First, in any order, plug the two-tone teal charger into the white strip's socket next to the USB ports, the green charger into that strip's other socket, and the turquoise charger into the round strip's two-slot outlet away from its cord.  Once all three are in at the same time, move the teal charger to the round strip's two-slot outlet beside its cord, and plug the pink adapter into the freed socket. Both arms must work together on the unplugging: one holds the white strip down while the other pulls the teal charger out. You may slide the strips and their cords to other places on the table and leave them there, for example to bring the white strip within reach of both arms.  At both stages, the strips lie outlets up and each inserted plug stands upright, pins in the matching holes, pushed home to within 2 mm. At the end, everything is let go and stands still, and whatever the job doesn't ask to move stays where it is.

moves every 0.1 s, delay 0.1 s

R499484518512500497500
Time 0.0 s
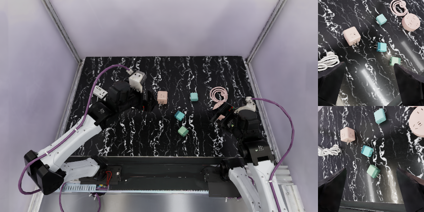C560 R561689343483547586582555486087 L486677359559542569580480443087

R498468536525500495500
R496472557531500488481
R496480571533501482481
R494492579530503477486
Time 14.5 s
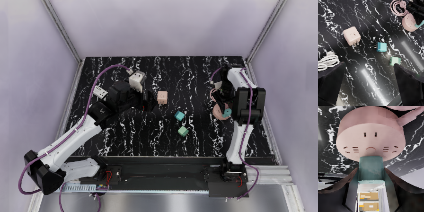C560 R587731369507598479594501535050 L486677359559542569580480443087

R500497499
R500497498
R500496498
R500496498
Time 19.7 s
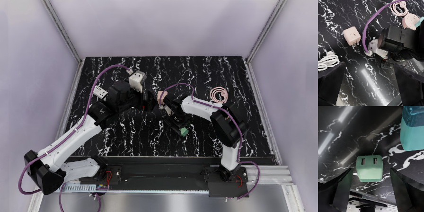C560 R527740345500600500571500571065 L486677359559542568580480443087

R500504498
hold
hold
hold
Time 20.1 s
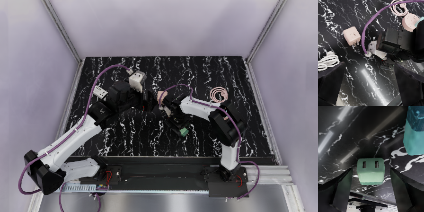C560 R527741345501600499570500571065 L486677359559542568580480443087

hold
R501499500500499500460
R501499500500499500460
R501499500500499500472
R500500501500499500485
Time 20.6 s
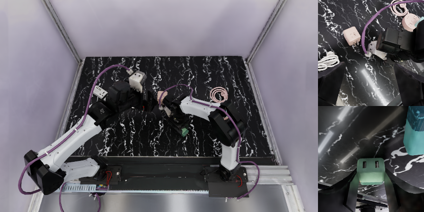C560 R527741345501600499570500571041 L486677359559542568580480443087

R501490501500499500485
R501480502500498500485
R508469514501489500490
R515457526501479501490
R525454541502467502490
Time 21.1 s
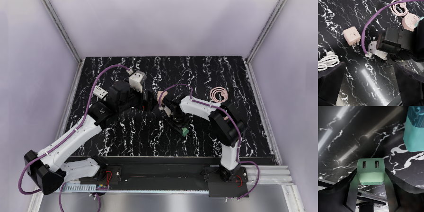C560 R527739345502600498567500574041 L486677359559542568580480443087

R536457549501459501490
R543466551500452500490
R543475550499448499490
R541487552500445499490
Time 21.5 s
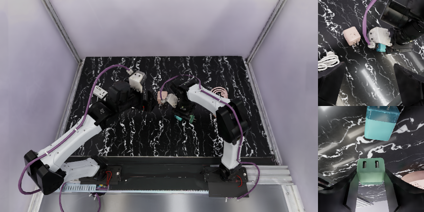C560 R536728360499600501539499592041 L486677359559542568580480443087

R540498555501444498490
R539507556502445498490
R537512558503446499490
R532517552503451500490
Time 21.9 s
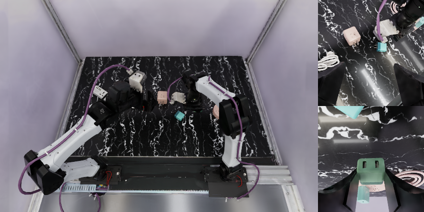C560 R548730374500600499493501600041 L486677359559542568580480443087

R527520547504456500490
R518519531502467500490
R511517518500476500490
R506514509500486499490
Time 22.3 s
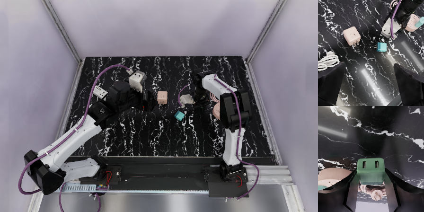C560 R556737385499600499458500591041 L486677359559542568580480443087

R505514504499492499490
R505509502500496500490
R505505503
R505502503
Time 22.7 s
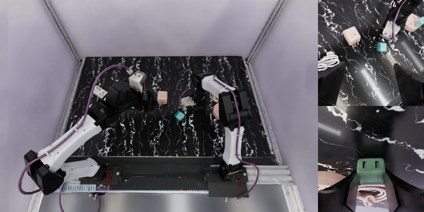C560 R556741385500600499450501587041 L486677359559542568580480443087

R505500503
R505500503
R506500502
R505500501
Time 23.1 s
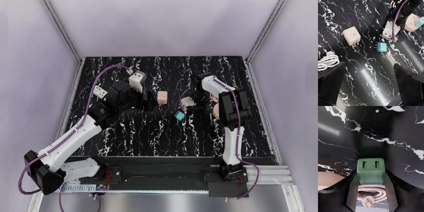C560 R556741386499600499449500586041 L486677359559542568580480443087

R504500500
hold
hold
hold
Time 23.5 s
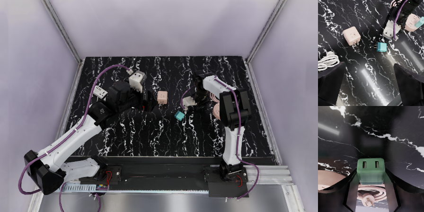C560 R558741386499600500449500586041 L486677359559542568580480443087

R500500499499500499521 L490503503497495501500
R500500499499500499521 L480506505494491501500
R500500499499500499518 L461519513487480503486
L443529522481470504486
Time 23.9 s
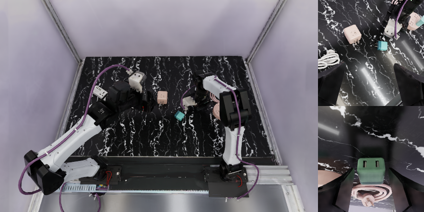C560 R558741386499600500449500586060 L484678359557545569581479446085

R500489499 L429537531477460504490
R500478499 L424541535474455505500
R501464501501501500500 L422540539473452504500
R501453503 L422537541474451504500
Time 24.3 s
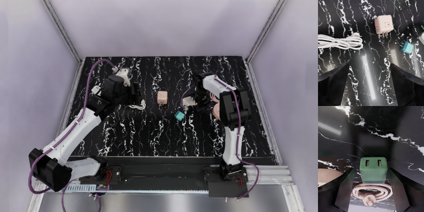C560 R558739386500600498449502586061 L465690370528563572596476484074

R516443507506515501505 L423534543477452504500
R531433511509528502505 L424534542479453504500
R549428512514543504500 L426536541481456505500
R559427511517553505500 L427537541482459505500
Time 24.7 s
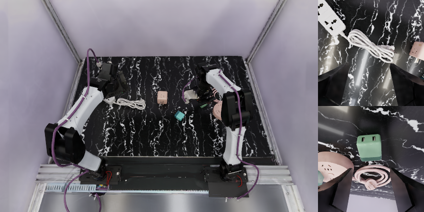C560 R562728389499600501460499592065 L443702386494580560592482533074

R561433506518557507500 L429541538484463505500
R558437505519558508500 L432543535485466505500
R549448505519553508500 L441541526488471505500
R542456505519547508500 L450537521491476505500
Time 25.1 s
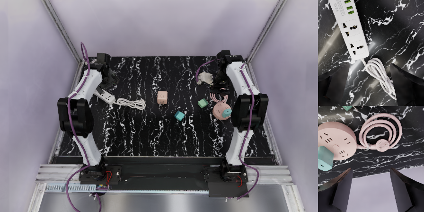C560 R582712393499599516513484598065 L423716401474588540575492566074

R528471501515536506500 L463528510493483505500
R519481498511527504500 L473519504495488504500
R509484501510517503500 L481508499497492504500
R504487502508510501500 L486501497498494503500
